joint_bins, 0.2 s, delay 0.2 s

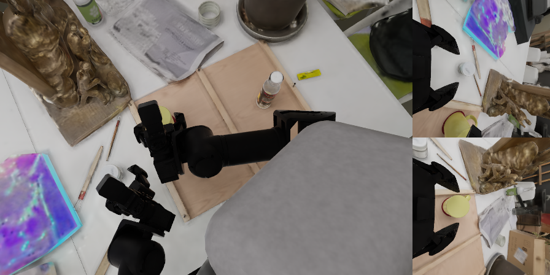R joints -36 -6 73 -90 -76 9 -86, 463 70 115, 70 -13 -70, -17 -99 1, 92. L joints 23 30 -19 -128 58 18 71, 343 265 79, 62 35 -70, 50 -87 0, 84. Camera 155 62 898, 23 -11 -97, -45 -89 0

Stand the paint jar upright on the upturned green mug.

126 127 131 128 125 125 128 255 128 128 128 128 128 128 128 233
